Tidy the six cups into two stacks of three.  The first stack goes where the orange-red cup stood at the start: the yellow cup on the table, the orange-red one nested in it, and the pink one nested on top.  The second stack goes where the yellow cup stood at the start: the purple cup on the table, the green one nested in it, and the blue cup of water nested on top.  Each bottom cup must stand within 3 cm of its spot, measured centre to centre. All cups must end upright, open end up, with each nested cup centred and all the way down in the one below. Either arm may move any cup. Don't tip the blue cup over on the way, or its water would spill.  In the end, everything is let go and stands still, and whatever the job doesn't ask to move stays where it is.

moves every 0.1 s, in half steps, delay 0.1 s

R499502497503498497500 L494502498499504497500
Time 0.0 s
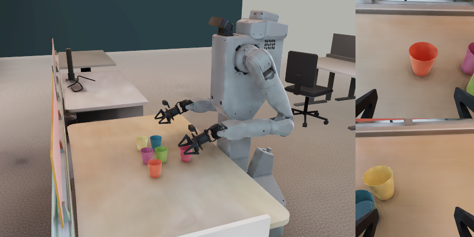C519 R468677755413537467465502594089e618664805 L506678645411537473470498595089e655664697

R498508495509496493500 L494504492496504494500
R493510489511494487500 L485502488496508492500
R489506483510490482500 L479504488499512491500
R486504480509486482500 L473506486501516490500
R484504480509482482500 L470506483502516488500
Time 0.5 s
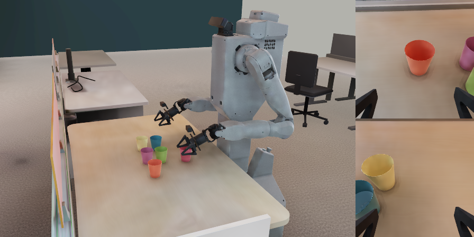C519 R467680753421551466460499592089e612666808 L502679645412543482480499598089e652666690

R486508478511480481500 L469506481500516487500
R486508478510478482500 L469504481500516489500
R485506478510476484500 L469506481498516489500
R484512480512476485500 L469508481498516487500
R479510476514476486500e394494579 L469506481498518487500
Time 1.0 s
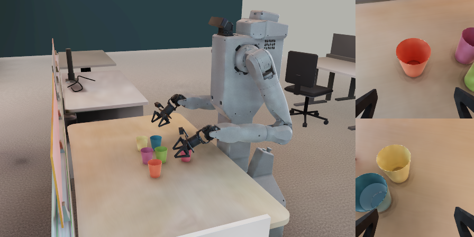C519 R465681746437565457443500582089e595668817 L495682641415553496495500600089e644668673

R478510471513476488500e332454657 L465504484498518489500
R473514463518482485500e296436666 L467504480498516489500
R465520454521488482500e266424649 L469506481498516489500
R458522445521502482500e273434603 L469506481498518489500e461484412
R453522447520516484500e305456548 L469504481496516488500e463480413
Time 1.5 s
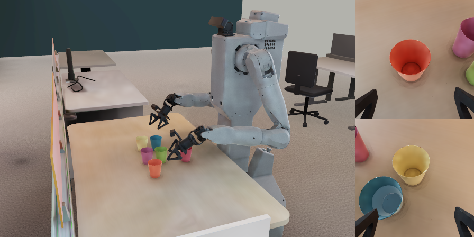C519 R463682736446569453436503577089e573665830 L487684640422562510512498599089e636666656

R456520468519518488500e341464529 L480500478494508492500
R459518471516520491500e381478501 L481496481495506496500
R463514472511518493500e415490483 L486504493499508496500
R466504475505514498500e443498476 L489510496498508493500
R474498478500508500500 L488502485498504495500
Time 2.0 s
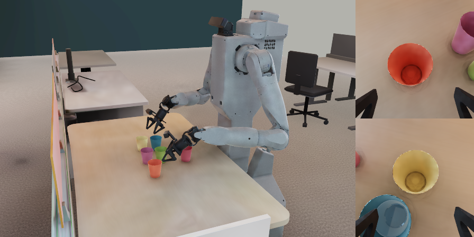C519 R457685728446577466446499584089e552661833 L483686639428567516521499598089e630663644

R484500484499506502500 L489498490
R491510490e471490503 L488504492e490492480
R490514492e462480516 L491510497498500499500e491492482
R484512498 L491512497
R467502510 L487508493
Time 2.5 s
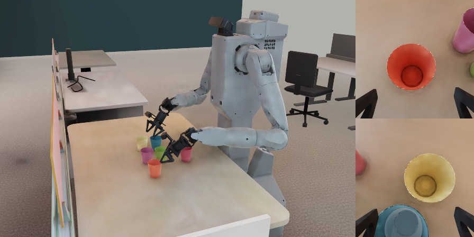C519 R457688724446577466448501585089e546660832 L481688638429568517523499597089e627662640

R482504502e468482512 L489504496
R491504501e474484514 L494500498
R492500506
R483494511 Le499498496
R495502507 Le499498496
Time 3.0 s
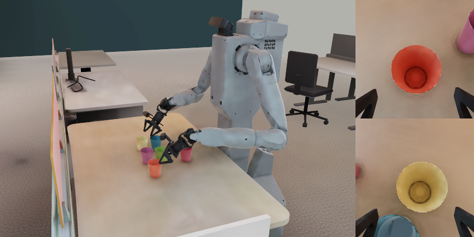C519 R454687724445576466448500586089e541657834 L480688638429568517523499597089e626662639

R496502505
R497504503 L498498495
hold
hold
hold
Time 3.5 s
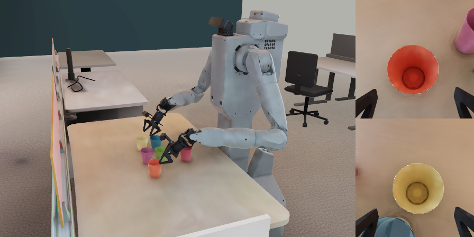C519 R454688725445576467449500586089e541657834 L480688638429568517523500597089e626661639

hold
hold
R492500497 L493504502
R485500495 L487510502
R477502494 L475516500
R478506490e461482503 L466522505
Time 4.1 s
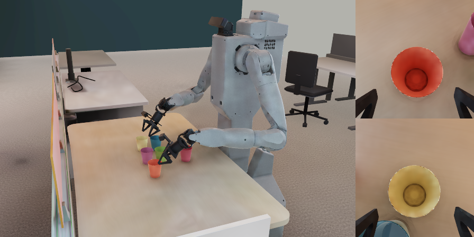C519 R451688725444576468449499586089e539657833 L477689637428568516522500597089e624662639

R483514488e459480507 L463522508
R482514491 L463516508e464500494
R470508500 L470512506e472498490
R481514493 L477508505
R487512489e475490498 L488506498
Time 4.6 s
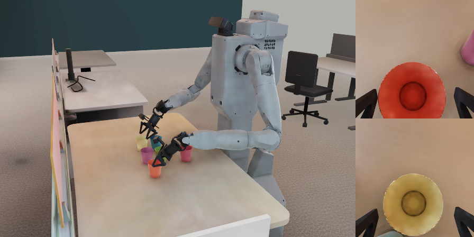C519 R447692724444577468449499586089e534654833 L470694640429568517523500597089e617662639

R488510485e471486498 L492504497
R488504487 L496502501
R482502498
R488502498
R494502494 Le499492485
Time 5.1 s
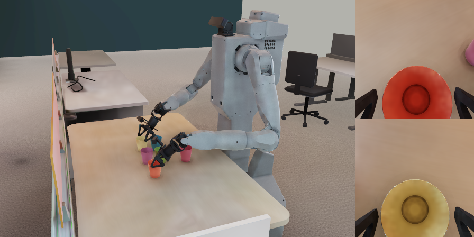C519 R445695721445577468449499586089e530653832 L469694639428568517523500597089e616662638

R498500495498500499495e486490504 L500502500501500498495e499492485
R498498495498500499495e485490505 L501500498501502498495
R499496497500500500492 L501500496500500500492
R497496501500500500492 L501500498500500500492
R499498502500500500492 L501502503500500500492
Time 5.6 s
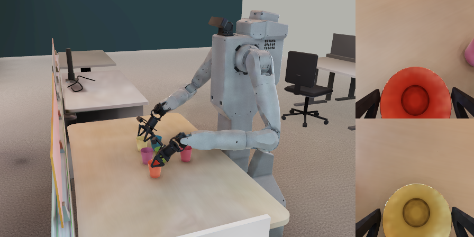C519 R445695720445577467448500586078e528652832 L469694640429568517523500597078e616662637

R500500500500500500492 L501502503500500500492
R500500500500500500492 L500500500500500500492
R501500498500500500495 L500500500500500500495
R501500498500500500495 L500500500500500500495
R501500498500500500506 L500500500500500500506
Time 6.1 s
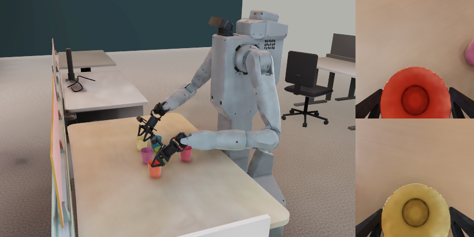C519 R445695720445577467448499586075e528652832 L469694639429568517523500597076e616661637

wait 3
R500488500 L500492500
R500476500 L500484500
R499460502 L501474498
R501446498 L500466500
R498434499e477480511 L507460492
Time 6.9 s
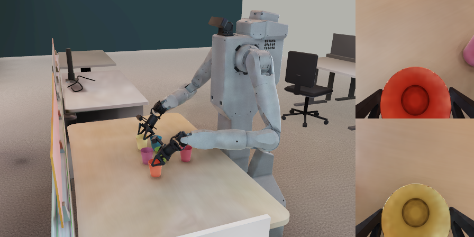C519 R445689721445577468449499586075e527651833 L469692640429569517523499597076e616661636

R496426501e470474513 L513456481500498500500
R491416501 L522464474500496500500e521482469
R495420496499498502500 L527474471500496500500e528480468
R507444468497490501500 L533484467498496499500
R517466445499482502500e453474488 L533486471499496497500
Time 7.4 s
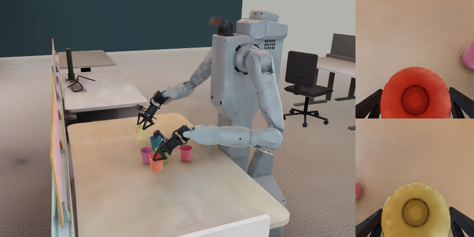C519 R444673720445577467448499585075e521647833 L473682633428568514520500598076e620657630

R521482429500478500500e445470483 L532484475501496498500
R520486424498476499500 L531482477500496500500e532478475
R507482431499480504500 L533482473500496500500e535474468
R506488434501482504500 L535482468499496497500
R520496424500478500500e448470467 L531480466
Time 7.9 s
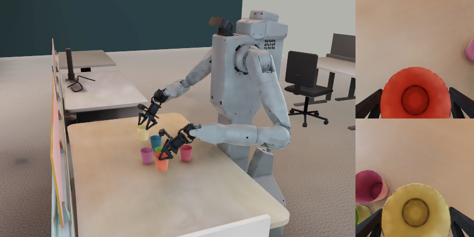C519 R449670704451576458433498574075e512643827 L480677626428568512516500599076e627653626

R526496420498476499500e443462469 L529480472500496500500
R516488423497476501500e440460466 L529484476501496498500
R500478428499480504500 L531486477501496498500e533466467
R501478426498482506500 L526488480e531460460
R519488422497478501500e453468454 L526486475496498499500
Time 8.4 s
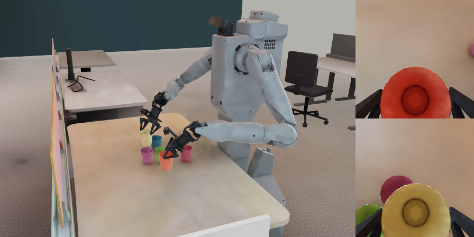C519 R454669686460576449420499561075e502637819 L486672620427568510512499599076e633649621

R529498423498476499500e448460454 L519490481
R522496425500476500500e449456452 L514496496e516476478
R505482425499480504500 L508500501e511470470
R504474421497480503500 L505502498
R519488422497478501500e459462441 L501500496
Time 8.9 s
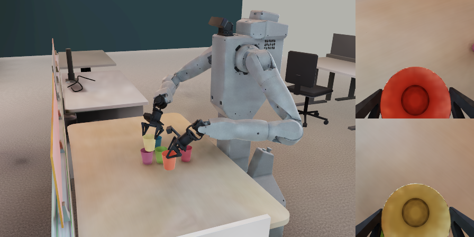C519 R461669668471576442410500544075e492630807 L489670616428569508511500599076e636642615

R524500426500478500500e459456441 Le503478480
R519504428499478502500 Le504472472
R509500427497480503500
R509516431497484503500 L499494497
R517538440500484500500e483476441 L497496501
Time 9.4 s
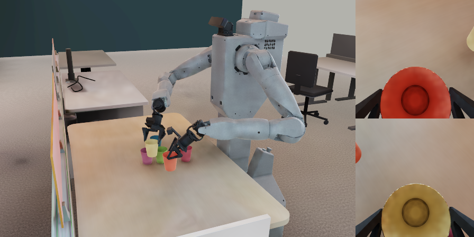C519 R465673652482576438404499527075e486624795 L489671616428569508511500599076e637638611

R513528464500490500500e482474462 L501502504e502466469
R510526472502490501500 Le501458462
R497512467497492501500 L502498494
R501516462497492501500 L500494489
R509512474 Le499474478
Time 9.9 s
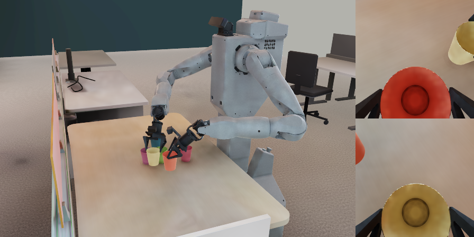C519 R468681645487576437402500519075e484621786 L489670616428568508511501599076e637634607

R511514481500494500500 L502506505e499466472
R506514483 L502504501
R502516484502496501500 L498496493
R506512483500494500500 L497496497e497474480
R509508482 L501504503e498470476
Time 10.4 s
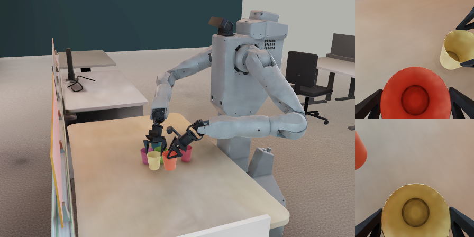C519 R470686641491577437401500515075e485621781 L489670617427568509511499599076e637630605

R505508485499496502500
R503508486
R505508487500496500500
R503504491 Le497480484
R502498494e505508498 Le497480484
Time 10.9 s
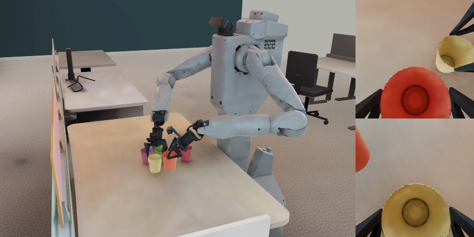C519 R471688639492577437401499512075e485622779 L489671617428568508511499599076e637627602

R499496496e504508499
hold
R504504499
R503502499
hold
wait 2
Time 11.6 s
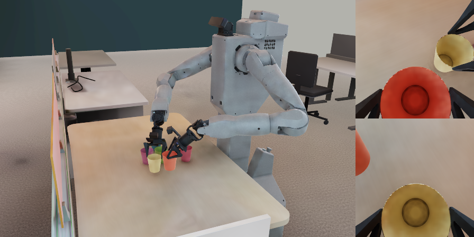C519 R470686638491576436401499512075e486622778 L489671616428568508511500599076e636626601

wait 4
R501510503
R503518503
R505528504
R506532502
R504528499 Le496482486
R503518499e515522499 Le497478484
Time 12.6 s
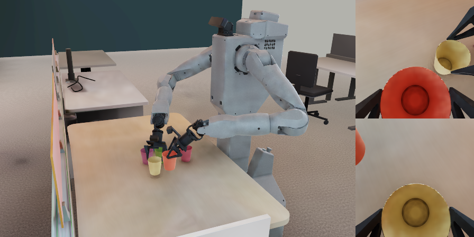C519 R471692639491577437401499512075e487624778 L489671617427568508511499599076e636625601

R501510498e515520501 L499496496
R504512499 L498494495
R504508501500500500515
R501502498498500499515 L502506505
R498498499498500499511
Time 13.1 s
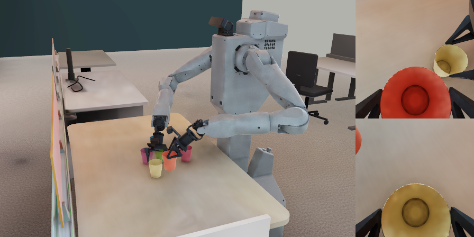C519 R471695639492577436401500512088e489627778 L489670616428569508511500599076e636623599

hold
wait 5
R500490500
R500478500
R499464504 Le497486490
R495450507502502501500 Le496482488
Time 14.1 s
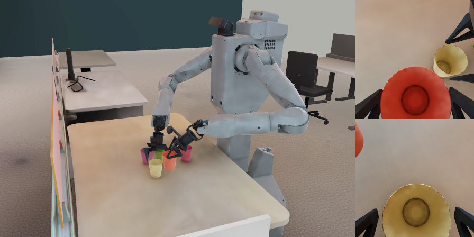C519 R472692639493577436401500512089e489627780 L489671617428569509511499599076e635623599

R490454528504512501500 L495496502
R487466549506522500500 L488496509
R491490569508526496500 L481498519
R497514580510526495500 L478500526502502501500
R503524582512526496500e510514556 L475502534502506501500e472512501
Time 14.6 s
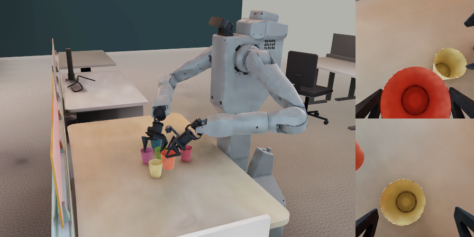C519 R467682649481579441404498529089e489627787 L486670619427568508511500599076e633623599

R503518577510526495500e506504551 L473502535500506500500e466510499
R498506571508526494500 L468496531500506500500
R484494569505528498500 L466494530
R489500573508528496500 L465494532501504503500
R498510573508526494500e501494545 L468498537
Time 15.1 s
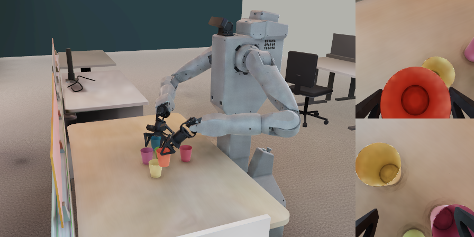C519 R465683666470583453415499552089e491631799 L479669626427568511516501599076e626627600

R504514573509526493500e497486545 L472506539503506499500e464508500
R497508569508524494500 L473502535503506499500e463500496
R483490543503518499500 L477494517
R488494534501514498500 L478490507
R498504535503514497500e486474521 L483498513499502502500
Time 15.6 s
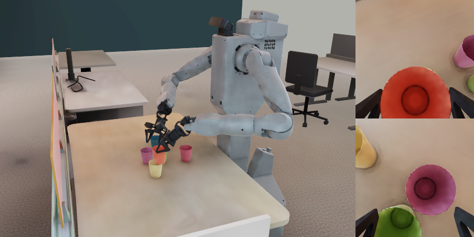C519 R465685680466587463426500568089e492629807 L474670633428568514519500598076e619630601

R500506536504512495500e481468519 L485504520e479494493
R494504534505510498500 L487502519e481488489
R480484516501508503500 L491498507
R489492502 L490494499497500501500
R497504497e481474493 L490496503
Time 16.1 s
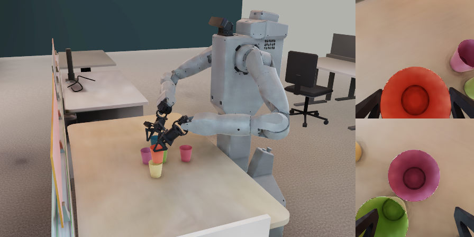C519 R464686685466588467431500572089e490626810 L472671637429568516521499598076e615630600

R497508497e477470492 L490500511500502500500
R489500494 L488502515e482488491
R481492489 L489504513e481486489
R490500492 L490498509500502500500
R498502495e489488494 L493494495
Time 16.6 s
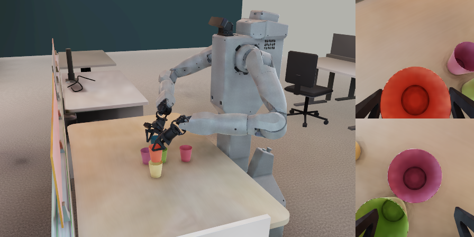C519 R465688685466589468430499572089e488623809 L470671640429569517523499597076e612629600

Re491486497 L497498497
R496494499
R497494497 L502504501
L502504501
L502504501
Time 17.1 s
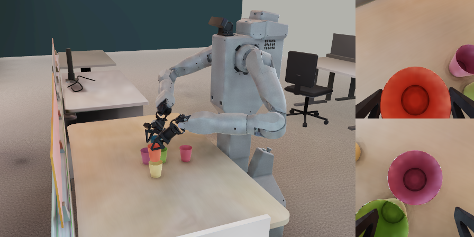C519 R465688684466588468430499571089e487622809 L469670640429568517523500597076e612629600

hold
hold
hold
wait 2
R491500495 L504516501
R485500488 L507528505
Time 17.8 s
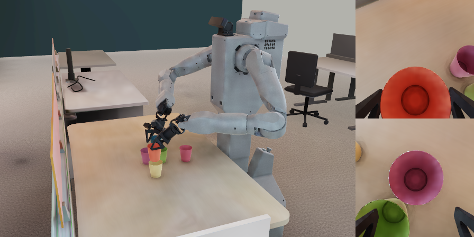C519 R464689684466588468430499572089e487622807 L469670639428568516522500598076e612629600

R481502483 L507552505
R482502479 L507566505
R485510482 L506574506
R488518485 L505570510
R489522488 L504552508
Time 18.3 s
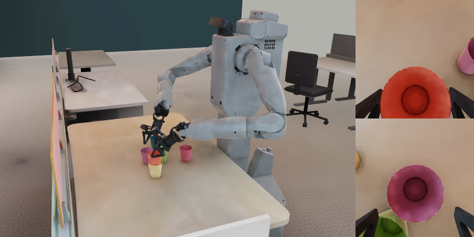C519 R459690680466588467431500572089e486622803 L469684638428568515522501598076e612631602

R488520487 L502538507
R488516487 L502526507
R489514488 L502518507
R493512491 L502510505
R494512494 L504508506
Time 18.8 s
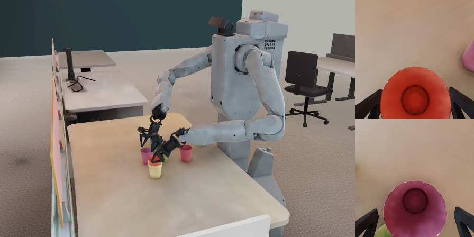C519 R456693677466588467431500572089e486623800 L469688638428568515521501598076e612633603

R496510494 L504508506
R497508497 L504506508
R501504498500500500495 L504506508501502498515
R502504501500500500495 L502506505503502499515
R502502501500500500492 L501502503500500500511
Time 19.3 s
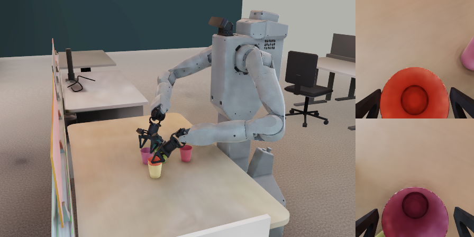C519 R455694676466588467431500572084e486623799 L469689639428568516522500597087e612633603

R502502501502500501492
R502502501502500501492
R503500499500500500492
R499500502500500500492
R499500502500500500495
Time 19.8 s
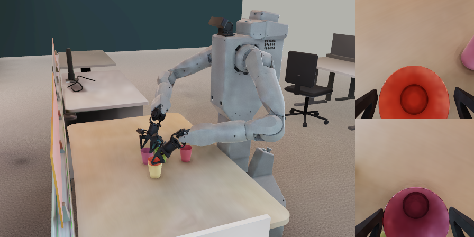C519 R456694676466588467431500572076e486623799 L469689639428568516522500598089e612634603

R499500502500500500495
R500500500500500500506
hold
L500492500
L500486500
R499488502 L500474500
R499478502 L500466500
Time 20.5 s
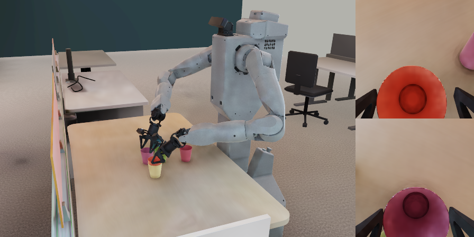C519 R456694676466588467431500572076e486622799 L470688640429569517523500597089e612633603

R499462502 L503458503500502500500
R499450502 L507456509
R494428498 L512470525500506500500
R490420499 L517484536499508502500
R493422502e471446509 L520498539500508500500
